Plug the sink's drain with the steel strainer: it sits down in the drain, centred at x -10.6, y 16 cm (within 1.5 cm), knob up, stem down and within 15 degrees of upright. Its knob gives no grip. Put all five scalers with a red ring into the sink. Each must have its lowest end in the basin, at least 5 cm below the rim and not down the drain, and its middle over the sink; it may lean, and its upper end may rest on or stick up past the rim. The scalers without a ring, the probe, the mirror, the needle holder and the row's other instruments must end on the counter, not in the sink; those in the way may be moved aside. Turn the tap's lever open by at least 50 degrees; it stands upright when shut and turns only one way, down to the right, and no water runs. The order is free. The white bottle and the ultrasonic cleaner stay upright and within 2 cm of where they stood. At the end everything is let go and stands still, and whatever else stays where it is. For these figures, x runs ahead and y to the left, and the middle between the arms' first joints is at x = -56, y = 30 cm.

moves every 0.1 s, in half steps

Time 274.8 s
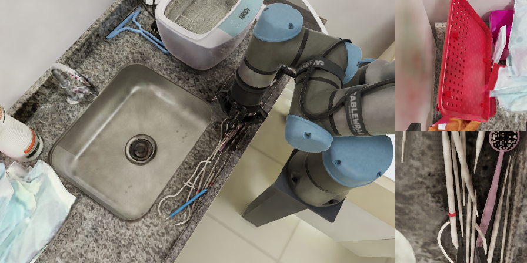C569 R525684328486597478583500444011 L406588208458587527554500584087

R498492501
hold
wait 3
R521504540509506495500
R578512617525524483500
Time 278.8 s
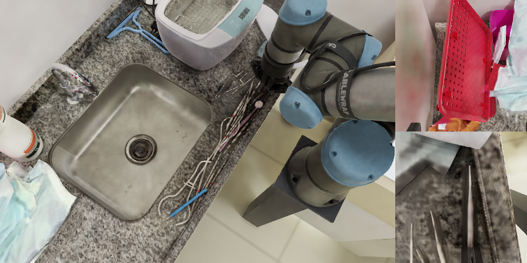C569 R549689357500600500570500429004 L406588208458587527554500584087

R507494509
R503488508
R502480506
R501470504
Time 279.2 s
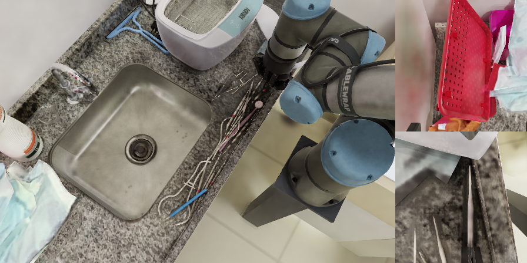C569 R550687358500600500570499429004 L406588208458587527554500584087

R501468502
R498478501
R498490501
hold
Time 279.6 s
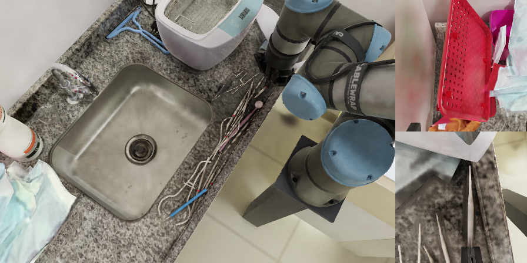C569 R550683358500600500570500429004 L406588208458587527554500584087

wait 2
R490498497
R470490490500498500497
R440480478500496500497
R415470465500494500497
R398464447500492500497
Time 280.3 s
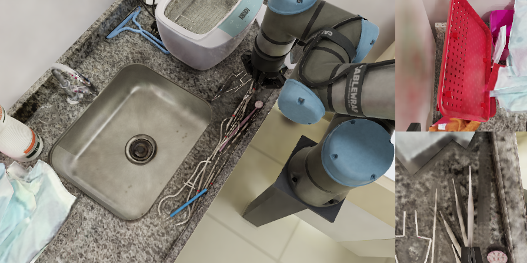C569 R539680354500600500572500430004 L406588208458587527554500584087

R389458432500492500497
R390454416500492500497
R399454409500492500497
R417458405500492500497
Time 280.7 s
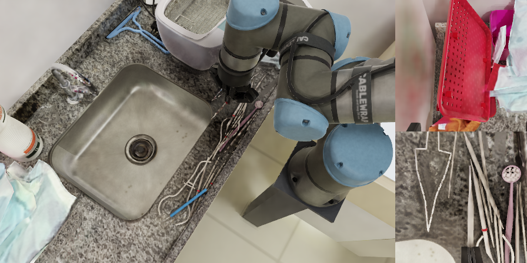C569 R520672339500600499575499434004 L406588208458587527554500584087

R433462413501492502497
R451470427
R470480452
R488490479
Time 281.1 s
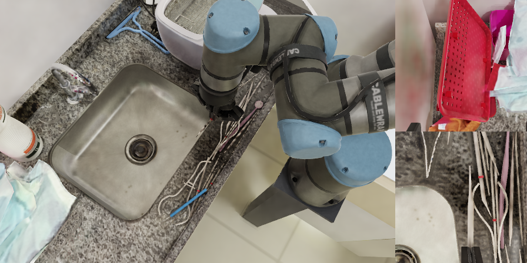C569 R512667327500600500577500436004 L406588208458587527554500584087

R498496494
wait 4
R494504499
R480514500500498500497
R460528498500496500497
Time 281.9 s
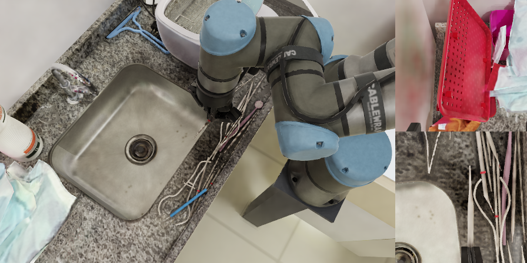C569 R509668326500600500578500437004 L406588208458587527554500584087

R441544495
R427560494500494500497
R418576492499494498497
R417592491499492498497
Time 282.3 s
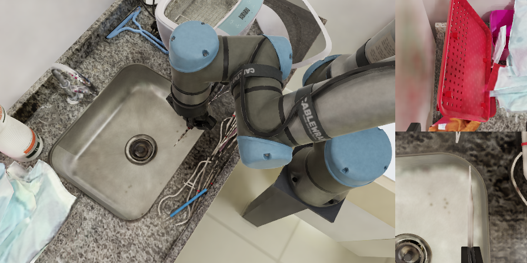C569 R496679325500600500580500440004 L406588208458587527554500584087

R421604490500494500497
R429614489500494500497
R440618491500494500497
R453616491500494500497
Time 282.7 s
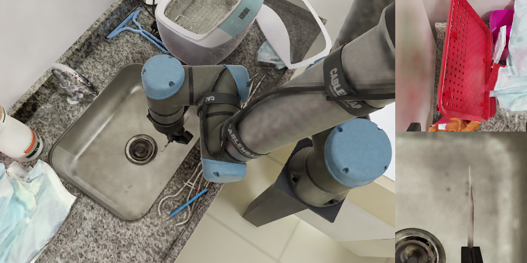C569 R484700324500600500582500443004 L406588208458587527554500584087

R467608493500494500497
R478594494500494500497
R488574497
R495546496
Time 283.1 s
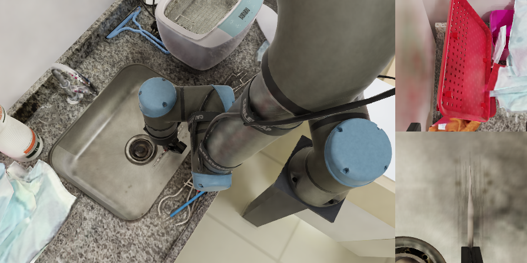C569 R480716323500600500584500445004 L406588208458587527554500584087

R496520498
R499506498
hold
hold
hold
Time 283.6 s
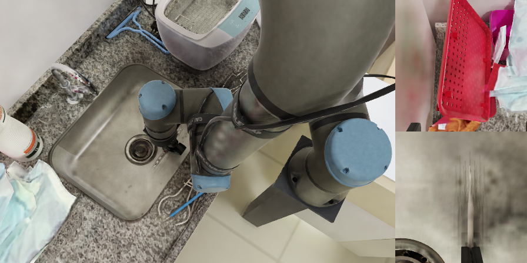C569 R479717323500600500584500445004 L406588208458587527554500584087

R502500499500500500514
R500498500500500500507
R500496500500500500507
hold
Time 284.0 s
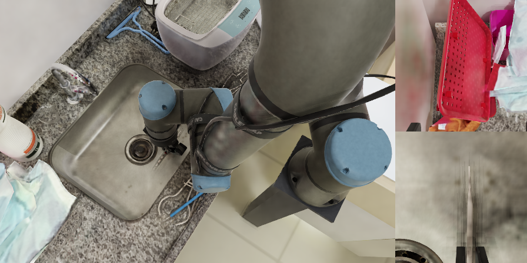C569 R480717323500600500584500445011 L406588208458587527554500584087

hold
hold
hold
R500494500502498499500
R500482500505498496500
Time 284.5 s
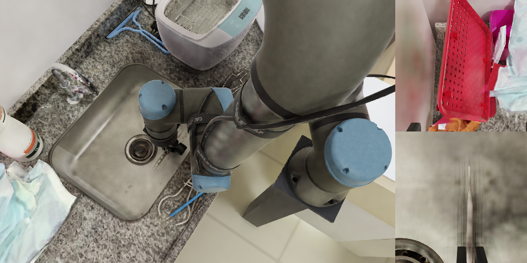C569 R480716323500600500584500446011 L406588208458587527554500584087

R503462500509496493500
R506440501513496490500
R511422501517496489500
R517408502520494490500
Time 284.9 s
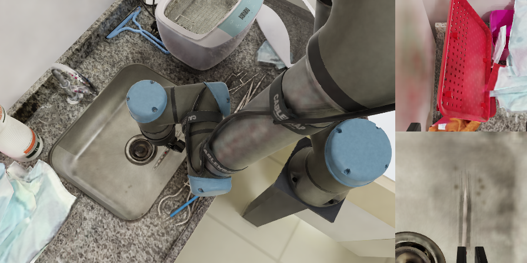C569 R481705323507599509585499448011 L406588208458587527554500584087

R524400504521494488500
R528400506521492488500
R532404508520492490500
R530416510518492494500
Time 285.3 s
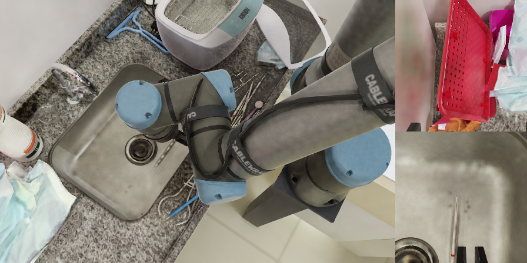C569 R487688324513597522588500452011 L406588208458587527554500584087

R526432510515494496500
R518456507510496497500
R507480502
R500496500
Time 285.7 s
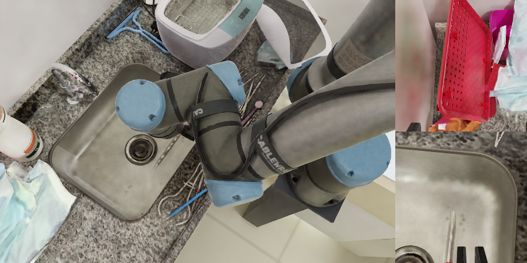C569 R490680325514595528589501454011 L406588208458587527554500584087

hold
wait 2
R521500501502500499500
R574502504508498494500
R635508512515496491500
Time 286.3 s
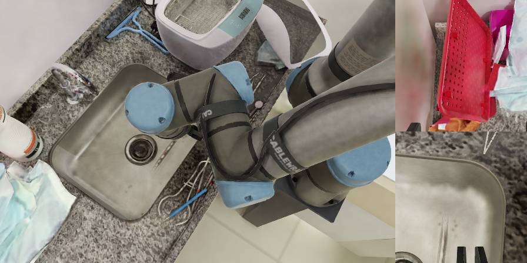C569 R498681326516594531589500455011 L406588208458587527554500584087

R668518524521494488500
R655526534520492490500
R607522531515494493500
R549512518508496497500
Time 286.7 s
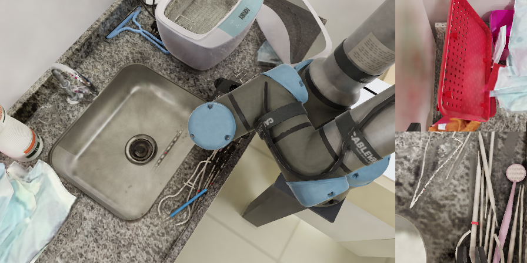C569 R521684330520589541591500458011 L406588208458587527554500584087

R512504506
hold
hold
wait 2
R500510503500508500500
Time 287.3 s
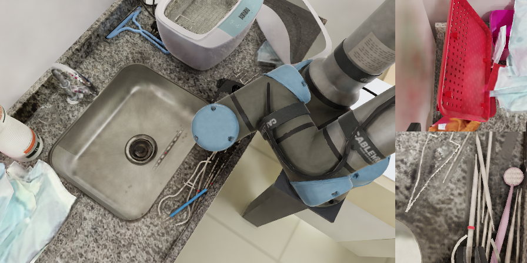C569 R523685331520588543591500458011 L406588208458587527554500584087

R498520504500514500500
R500518503500514500500
R498512501500506500500
R501508502
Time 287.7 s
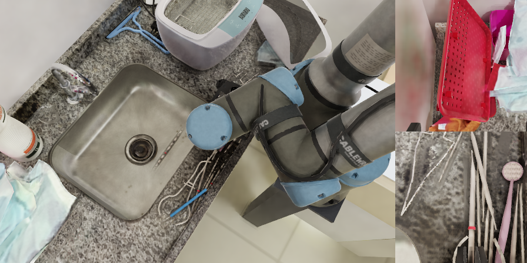C569 R522688332522588541588500453011 L406588208458587527554500584087

R501508502
R502506503
R501504502
R502504503
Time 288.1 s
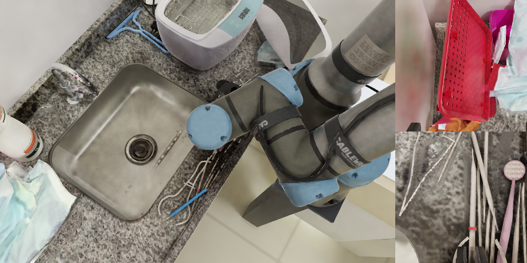C569 R522689332522588541588500453011 L406588208458587527554500584087

R502504503
R502502503
R502502503500500500490
R501500502500500500490
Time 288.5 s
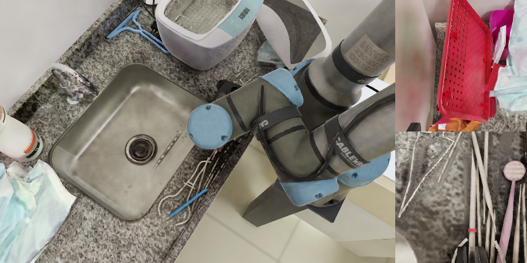C569 R523689333522588541588500453008 L406588208458587527554500584087

R501500502500500500490
hold
hold
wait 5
R500496500
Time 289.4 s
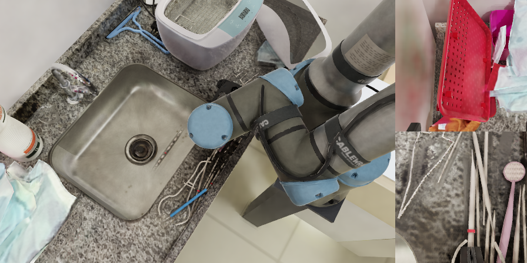C569 R523689333522588541588500453005 L406588208458587527554500584087

R500492500
R499484498
R499478498
R499472498
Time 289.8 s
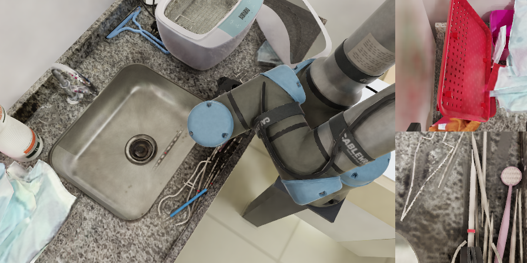C569 R523686333522588541588500453005 L406588208458587527554500584087

R498472497
R496472495
R494474492
R497484492
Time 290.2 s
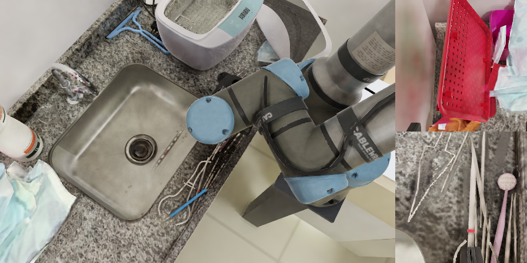C569 R523681332522588541588500453005 L406588208458587527554500584087

R499494496
hold
hold
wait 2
R484496492
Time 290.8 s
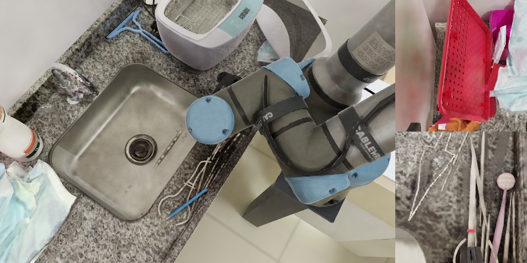C569 R522681332522588541588500453005 L406588208458587527554500584087

R439486477500502500496
R379480457500504500496
R335488443
R321506442500506500496
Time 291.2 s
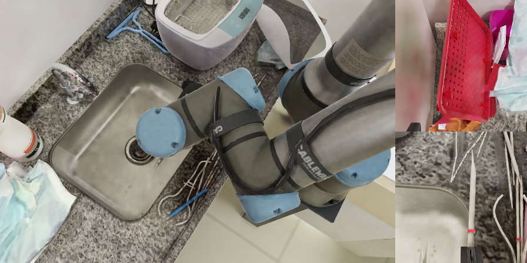C569 R501678324523588541587500451005 L406588208458587527554500584087

R340522450
R389524467
R448514485
R485504497
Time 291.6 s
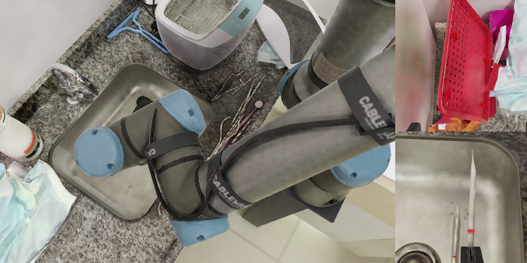C569 R483682318524588540586500450005 L406588208458587527554500584087

hold
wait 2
R493514501
R476552498
R460602498
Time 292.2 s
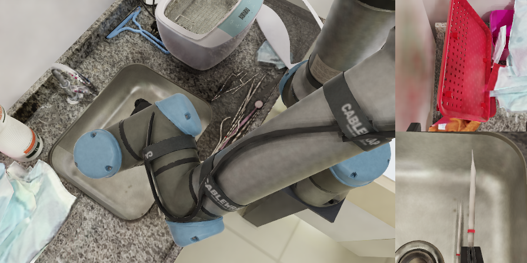C569 R480687318524588540586500450005 L406588208458587527554500584087

R456642499
R464656505
R478642507
R489598509
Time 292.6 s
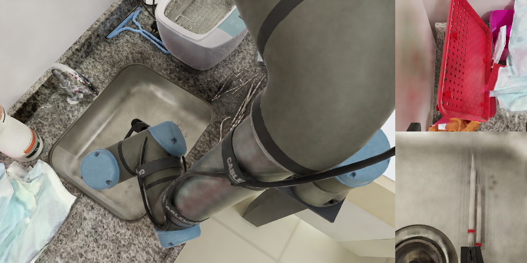C569 R474713319524588541586500450005 L406588208458587527554500584087

R498546504
R500510503
hold
hold
hold
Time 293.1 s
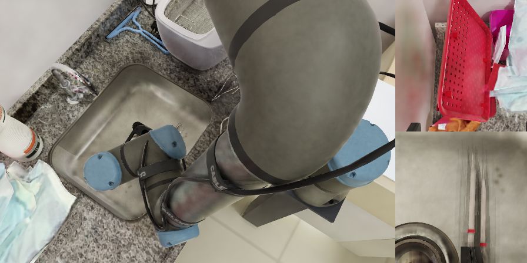C569 R474716319524588541586500450005 L406588208458587527554500584087

R500498500500500500514
hold
hold
R500498500500500500493
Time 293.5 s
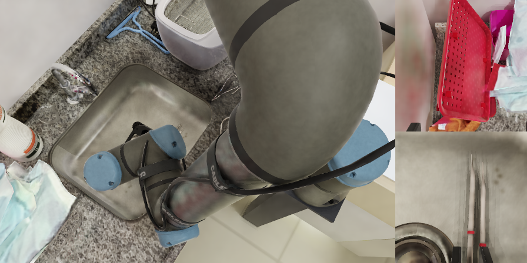C569 R474716319524588541586500450018 L406588208458587527554500584087

R500498500500500500489
R500498500500500500489
R499490496498500501500
R500462490492498503500
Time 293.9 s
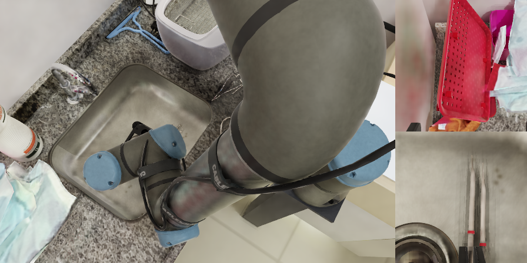C569 R474716319524588541586500450008 L406588208458587527554500584087

R504426482482494506500
R510394477475490510500
R516378475470488510500
R523376474470488513500
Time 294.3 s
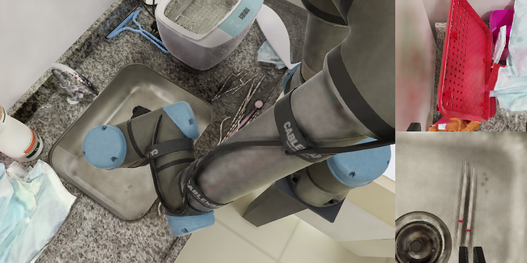C569 R475696315516595527589498455008 L406588208458587527554500584087

R528388478473488514500
R529412482479488512500
R521444488486492508500
R511476494492496503500
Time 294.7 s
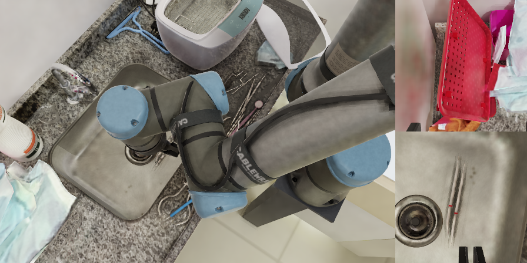C569 R479681312508598516592499461008 L406588208458587527554500584087

R503494498
hold
hold
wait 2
R515502483498500501500
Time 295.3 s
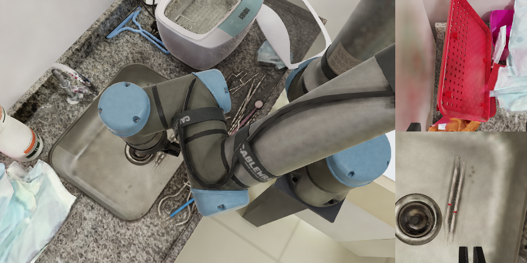C569 R480681312508599515592499461008 L406588208458587527554500584087

R549506449492496506500
R592512413485492509500
R621520399479490512500
R621526411479490509500
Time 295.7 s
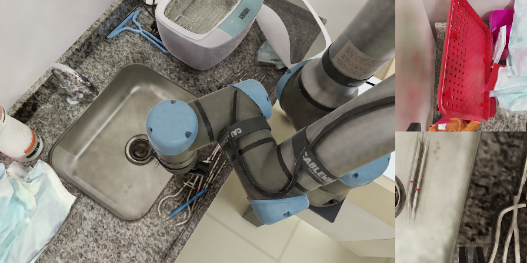C569 R496683298502600506594500465008 L406588208458587527554500584087

R589522441484492505500
R543512474491496502500
R509502493
hold
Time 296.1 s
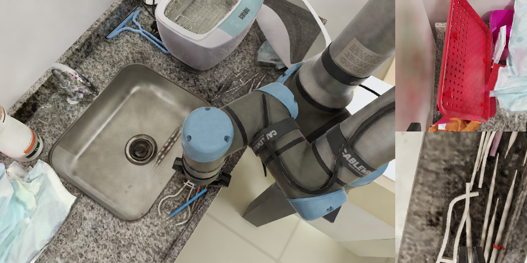C569 R504686292500600500595500468008 L406588208458587527554500584087

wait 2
R500510500
R500520503
R502522503
R502516503
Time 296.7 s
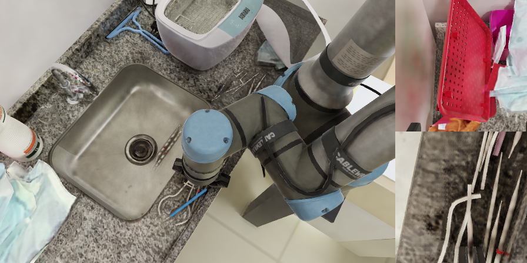C569 R504688293500600500595500468008 L406588208458587527554500584087

R501510502
R501508502
R501506502
R501504502
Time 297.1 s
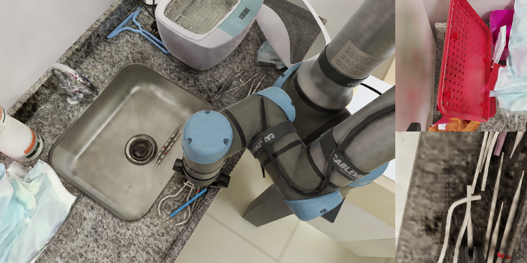C569 R504689293500600500595500468008 L406588208458587527554500584087

R501504502
hold
R501502502500498500493
R501500502500498500493
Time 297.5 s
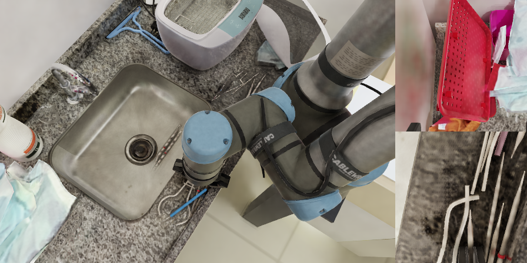C569 R504690293500600500595500468005 L406588208458587527554500584087

R501500502500498500493
hold
hold
hold
